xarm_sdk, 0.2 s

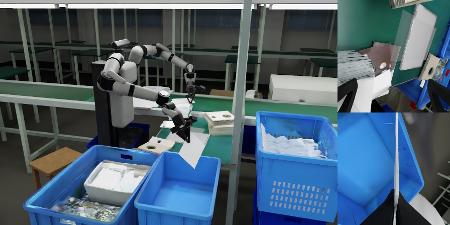R 550 -396 186, 52 -25 -82, 74 -34 58, 2. L 373 303 168, 23 -61 -76, 25 -71 65, 90. Camera 898 -1663 812, -31 89 -34, 94 33 0
right.set_servo_cartesian([549.6, -396.2, 185.8, 144.8, 0.2, 65.0])
right.set_gripper_position(15)
left.set_servo_cartesian([372.5, 302.7, 167.8, 139.1, -0.6, 19.7])
left.set_gripper_position(846)

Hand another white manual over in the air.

right.set_servo_cartesian([549.5, -395.9, 185.8, 144.8, 0.2, 65.0])
right.set_gripper_position(0)
left.set_servo_cartesian([365.0, 307.5, 166.2, 139.1, -0.1, 19.6])
